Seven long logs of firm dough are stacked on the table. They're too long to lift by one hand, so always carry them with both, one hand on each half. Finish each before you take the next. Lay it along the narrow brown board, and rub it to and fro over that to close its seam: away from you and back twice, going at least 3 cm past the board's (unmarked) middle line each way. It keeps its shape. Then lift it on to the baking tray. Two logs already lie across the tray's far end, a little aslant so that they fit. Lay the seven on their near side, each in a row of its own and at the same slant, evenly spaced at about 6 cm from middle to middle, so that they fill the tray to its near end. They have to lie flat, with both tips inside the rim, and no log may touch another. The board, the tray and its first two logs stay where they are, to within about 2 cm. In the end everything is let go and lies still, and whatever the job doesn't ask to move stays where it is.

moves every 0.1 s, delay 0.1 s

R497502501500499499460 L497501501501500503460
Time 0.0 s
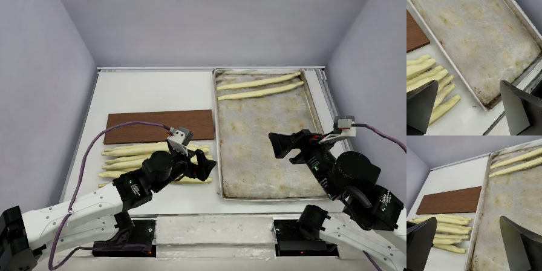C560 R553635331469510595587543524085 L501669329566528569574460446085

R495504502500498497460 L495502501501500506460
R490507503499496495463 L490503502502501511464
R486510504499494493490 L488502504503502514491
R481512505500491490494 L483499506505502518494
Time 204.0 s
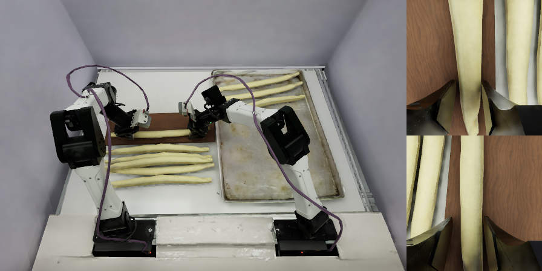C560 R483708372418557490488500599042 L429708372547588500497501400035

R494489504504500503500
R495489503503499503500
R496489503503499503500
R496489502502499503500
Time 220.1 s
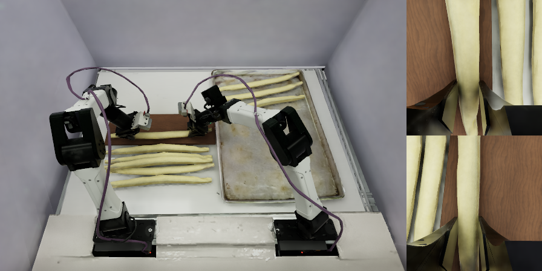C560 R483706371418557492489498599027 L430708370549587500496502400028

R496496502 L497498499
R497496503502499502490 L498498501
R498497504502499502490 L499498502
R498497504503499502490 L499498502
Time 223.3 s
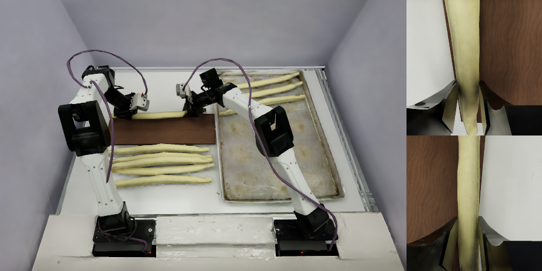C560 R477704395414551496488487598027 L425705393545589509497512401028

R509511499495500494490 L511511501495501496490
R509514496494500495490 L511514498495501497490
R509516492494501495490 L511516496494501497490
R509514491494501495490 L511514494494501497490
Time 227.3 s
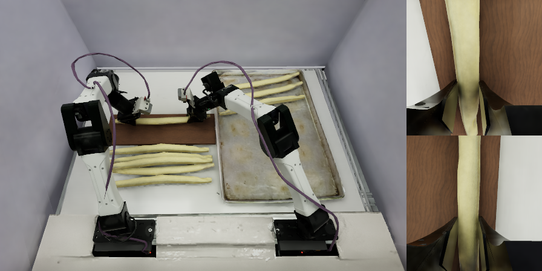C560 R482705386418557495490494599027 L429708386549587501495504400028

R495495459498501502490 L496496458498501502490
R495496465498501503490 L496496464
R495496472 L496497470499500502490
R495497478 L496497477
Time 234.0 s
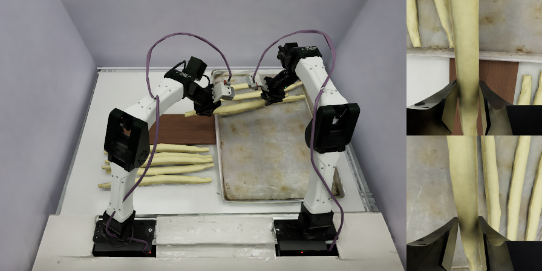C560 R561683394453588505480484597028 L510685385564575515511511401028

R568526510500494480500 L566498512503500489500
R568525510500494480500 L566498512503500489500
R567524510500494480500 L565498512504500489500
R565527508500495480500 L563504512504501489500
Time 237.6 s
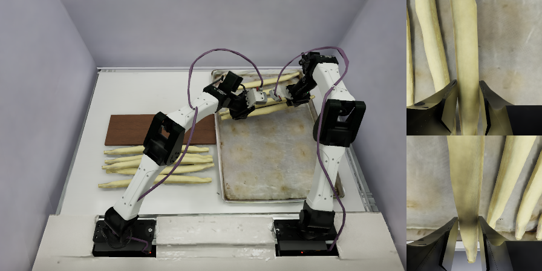C560 R596700404479598508469485594027 L546700392574564519514513402029

R499497498 L498492502
R499497498 L498493502
R499497498 L498493502
R499497498 L498493502
R499497499 L499493502
R499497500 L499493502
R499496500 L500494502
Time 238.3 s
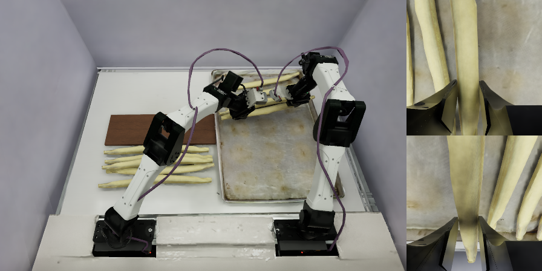C560 R596700404479598508469486594027 L546700392574564518513512402029

R499496501 L500495502
R499496501 L500496502
R499497501 L500498503
R499497501 L500499503
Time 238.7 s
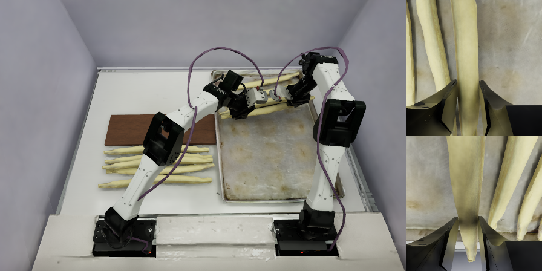C560 R596700404479598508470486594027 L545699392574564518513513402029

R499497501 L500501502
L501502502
L500502502
L500502502
L500502502
L500502502
L500502502
L500502502
R502505501500500500506 L502507502500499500506
R504510501 L504511502
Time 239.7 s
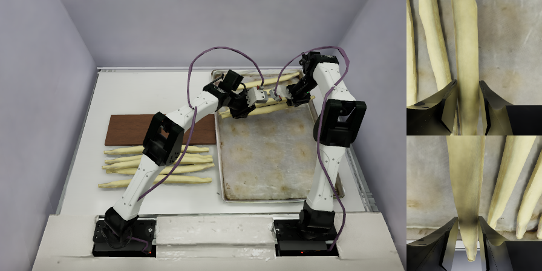C560 R597699404479597508470486594027 L546698392574564519514513402029

R503520501 L504521501
R502529499 L503530501
R501533499 L501538500
R499532500 L499544499
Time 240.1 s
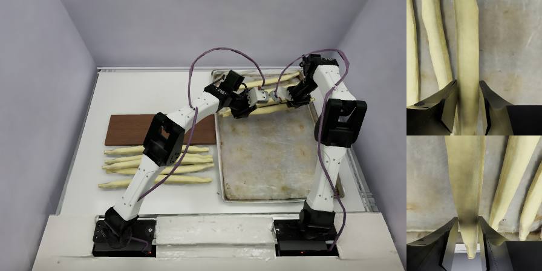C560 R598703404479597509471485595027 L547698393575563521514515402029

R498525501 L498541500
R498520502 L498536501
R498515501 L498532500
R498513500 L498531500497500501500
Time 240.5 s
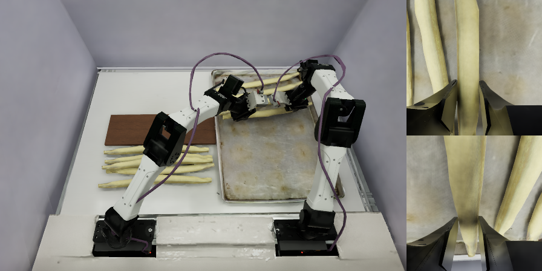C560 R598708404479597510472485595027 L547702393575562521514516402029

R498512498498497500519 L497531498496500502518
R497512497498497500519 L497532498496500502518
R496512497498497500516 L496533496495500502515
R492512498498497501500 L493537492493501504500
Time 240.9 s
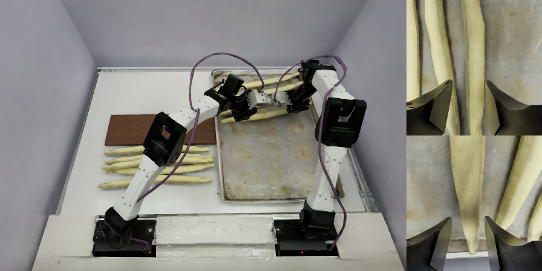C560 R600708404481598510473485595045 L549700395577559524515520403046

R490510498498496502500 L492539490491501505500
R491508500499496502500 L492536490491501505500
R493508499499497502500 L494531491492501504500
R494499502501498501500 L497513493495501502500
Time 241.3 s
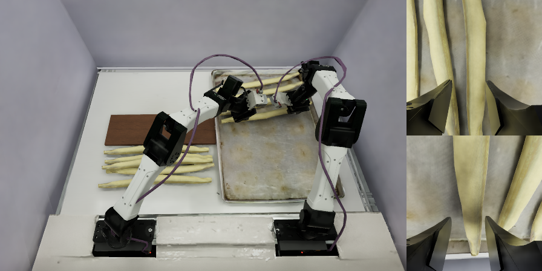C560 R600709404481598510472485595046 L548704395576560524515519403046

R495491504503498501500 L500492495498501500500
R495481504503499501500 L502474496
R496474502503499501500 L504463496502501497500
R496460499503499501500 L504448495502501497500
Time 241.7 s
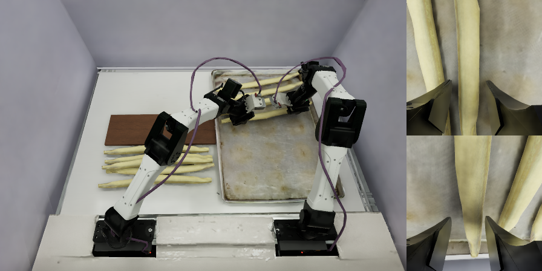C560 R600709404481598510471485595046 L546708393575563521515515402046

R497447498503499501500 L506433494503501496500
R495439497504499501500 L504418494504501496500
R495449497503499501500 L505422495505501495500
R494454492 L500419494505500495500
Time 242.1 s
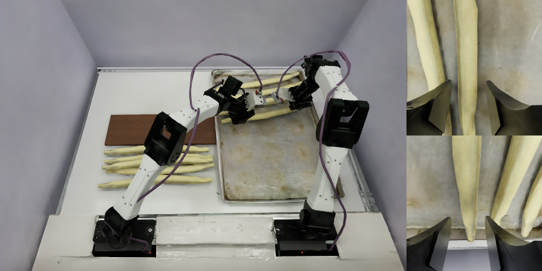C560 R600700404482598512471483594046 L545703393573565520515513402046

R484466488499500503500 L486431491504501497500
R475472484498500504500 L473440488502501499500
R471476484498501505500 L469447487502501500500
R465481483498502506495 L461459488502501502495
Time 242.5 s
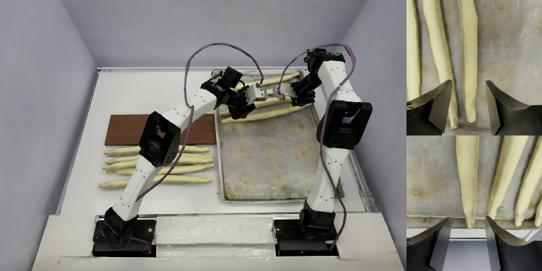C560 R598693402481598511470483594046 L542692390573565520515513402046

R464488480496503506495 L458471489502502503495
R465495478495504507493 L455482486501503504493
R464497480495505507493 L455486485501503504493
R464496482496505507493 L456484485501504504493
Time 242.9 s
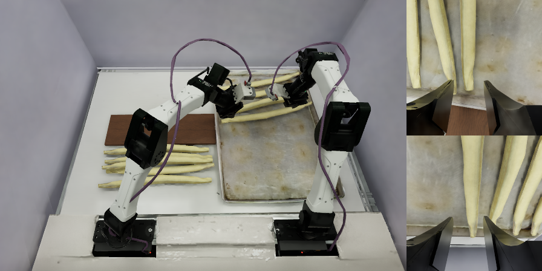C560 R588691397477597507470486595039 L528690387569570518516510402040

R464494485498506506493 L457481486502504503493
R473492491500505505493 L472477489504504501493
R473492491500505505493 L471479488503504501493
R472493491500505506493 L470481487503505502493
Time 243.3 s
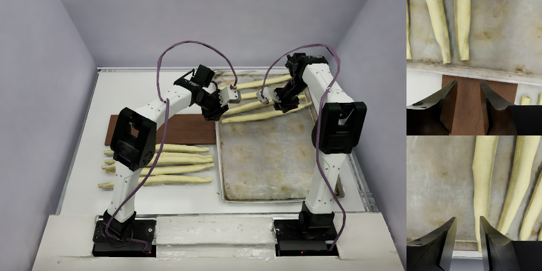C560 R579693392474597503473490596030 L515692385565574516516508402030

R468495487499505506493 L462485484501505503493
R473494490499504506493 L470483488502504502493
R471493490499504506493 L468482489502504502493
R471493491500505506493 L468483487502504502493
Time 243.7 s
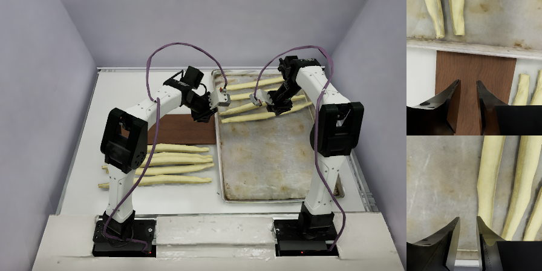C560 R572694388472596501475492596021 L504693382562577514515506401021

R468494487499506506493 L461486483501505503493
R463494485498505507493 L455487482500504504493
R461493486499505507494 L454486483501505504495
R463494486498506508495 L456488482501505504495
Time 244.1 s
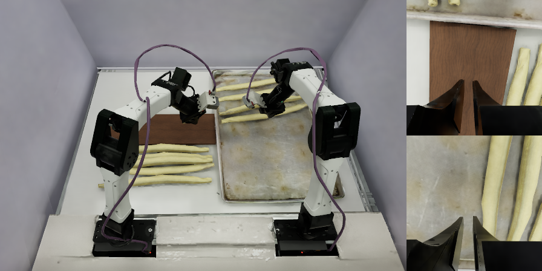C560 R564695384469595499477494597012 L492694379559580512514505401011

R464494486498506508495 L457488481500506504500
R463493486498506508500 L457488480500506504500
R463493487499506508500 L457488481500506504500
R462492486499506508500 L457488480500506504500
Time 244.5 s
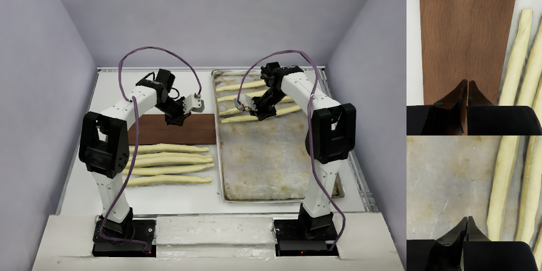C560 R554695380465594497480495598001 L478695376555583510513503401004

R462492486499506508500 L457488480500506504500
R462492487499506508500 L457489479500506504500
R462492487499506508500 L456490479499506505500
R462492487498506508500 L456491478499506505500
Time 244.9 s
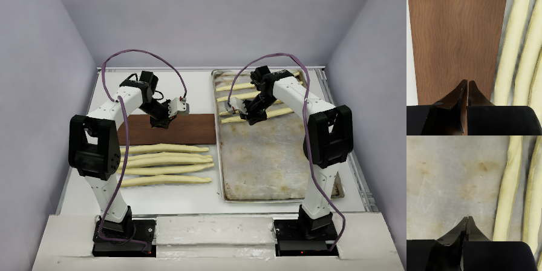C560 R544696375462592497482496598001 L464696373552585508512502401004

R462492487498506508500 L457491479499506506500
R462492487498506508500 L455492478499506506500
R462492486499506508500 L454492478499506507500
R462492486499506508500 L454492478499506507500
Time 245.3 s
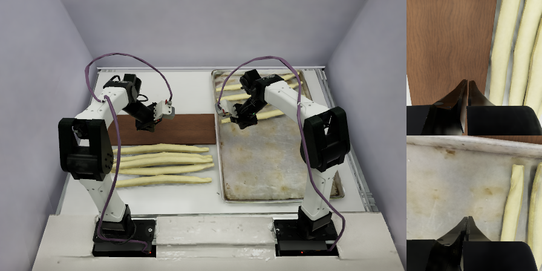C560 R535696370458591496485498599001 L450696369549587506511501401004

R462491487499506509500 L454493477498506508500
R461491488499506509500 L454493477498506508500
R462492488498506509500 L455493476498507508500
R462493487498506509500 L455494476497507508500
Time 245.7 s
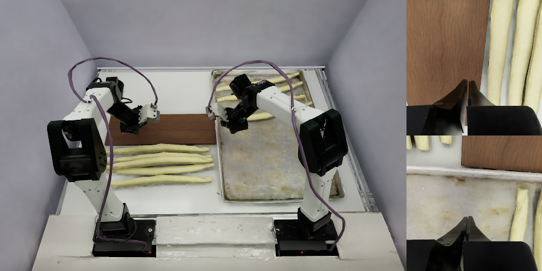C560 R525697366455589496489499599001 L435697367544589505511501401004

R462493487498506509500 L457495476497507507500
R465493489499505509500 L461495477497507507500
R471491493499505508500 L471495480497506506500
R475493495500504508500 L477497482497506505500
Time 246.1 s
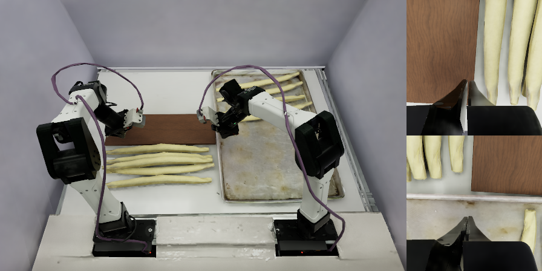C560 R516698361452587495492501600001 L422698363540592504510501400004

R478494496500504507500 L483499483497506504500
R480496496500503507500 L485500483496505503500
R480495496500503506500 L486502483496505503500
R482494498500502506500 L489501485496504503500
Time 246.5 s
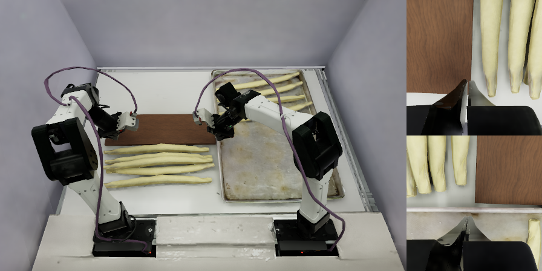C560 R512699360449586496494502600001 L415699362537593504508501400004

R485494499500502506500 L494501486495504502500
R488496499500502505500 L496502488496504502500
R489500499500501505500 L497504488496503501500
R489501498500501504500 L497507488496503501500
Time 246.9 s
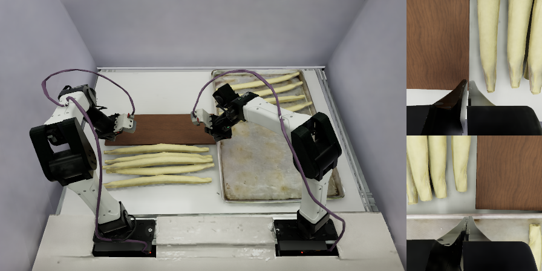C560 R510700359448585497495501600001 L413699361535593503506501400004

R489502499500501504500 L497508490496503501500
R489500499500501504500 L498505492497503501500
R490498500500501504500 L499503493497503501500
R491497500500501504500 L499502493497503501500
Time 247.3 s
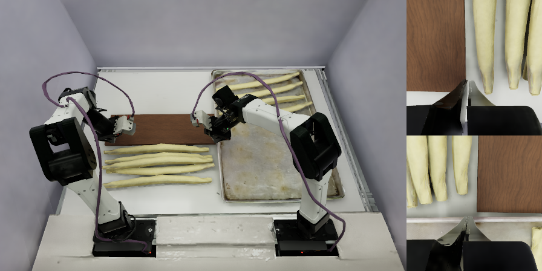C560 R510701359448585497496501600001 L413701360535593503506500400004

R492497500500500504500 L499501492496502501500
R492497499499500503500 L499501492496502501500
R492496499499500503500 L500500492496502501500
R492496500500500503500 L501499493497502500500
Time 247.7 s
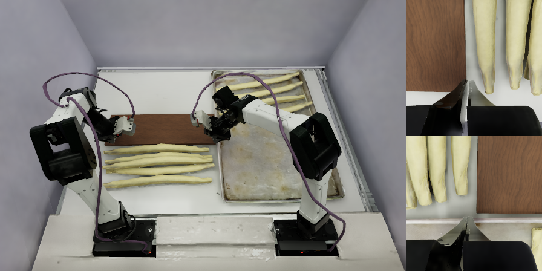C560 R509701359447585497496501600001 L412702359535594502505500400004

R493496500 L501499494
R495497502 L501499496
R498498502 L501499498
R500498502
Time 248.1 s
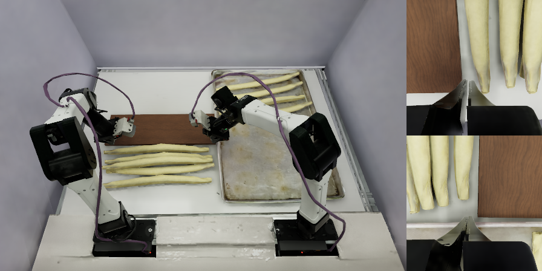C560 R508701358445584497496501600001 L412702358535594499503498400004

R500499501
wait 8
R500504500 L490504502
R499509498 L481509503
R499517498 L482517503
R500526496 L488522505
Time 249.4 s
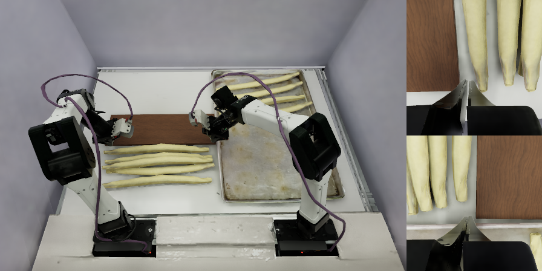C560 R507701359444583498496500600001 L410703357535594498505496400004

R501530495 L496523507502502501500
R501533497 L500524506502502501500
R501530497 L501522504
R502529497497501498500 L501517504
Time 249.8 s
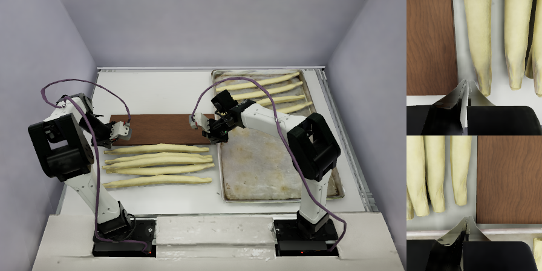C560 R506705359443582499496498600001 L407709357536593498505496400004

R503526501496501497500 L500511507
R504523505496500497500 L501507510
R503520510496500497500 L500505510
R500515517497500498500 L498504512
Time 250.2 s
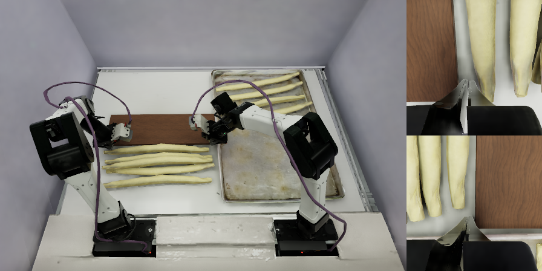C560 R506708359443582499496499600001 L407712358536593498505496400004

R498511519498500498500 L495500515
R500511520497500498500 L495498516503501501500
R503513515496499497500 L496498513
R505515511496499497500 L497499512502502501500
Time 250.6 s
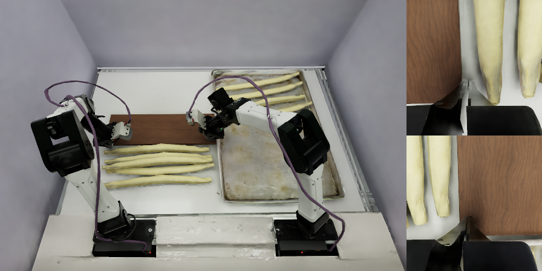C560 R503708366442582501497497600001 L407713359536593498505495400003

R507516504495499496500 L497499512503502501500
R507515500495499497500 L497499512503502501500
R507514499496499497500 L497499512504502502500
R507514498496499497500 L497499512504502502500
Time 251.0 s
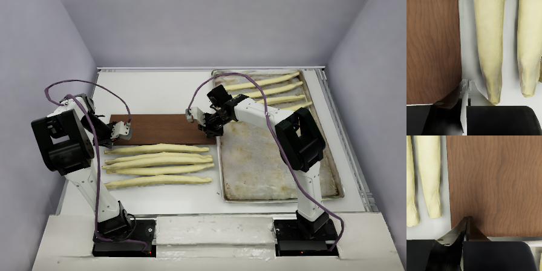C560 R503708368443582500497498600001 L407713359536593496505494400003

R506505498497499498500 L497491511505501502500
R505495497498499499500 L497484510505501502500
R505481498 L497471507505501502500
R504467499 L499459505504501502500
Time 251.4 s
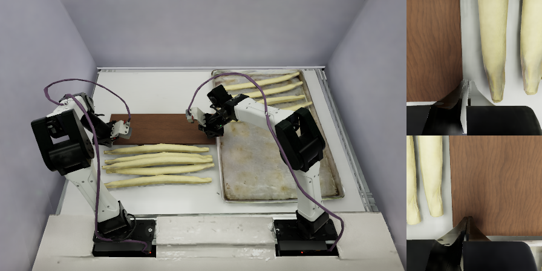C560 R503708367444583499497499600001 L406712361536593497505496400003

R498456495500499502500 L505450499504500500500
R494449489501499505500 L511444491503499498500
R487459476500500509536 L524456475501498494535
R479469468500501513536 L534471464499496490535
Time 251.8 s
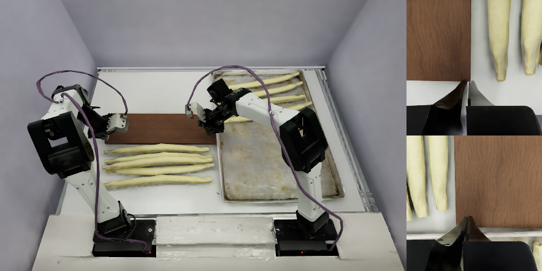C560 R503699367442582499497499600006 L405701363534594502504501400008

R473483462498501515527 L540484460499495487525
R467494459498500517500 L545494456497494485500
R465497465499501518500 L545496460498493485500
R467494471500502518500 L543496465499493486500
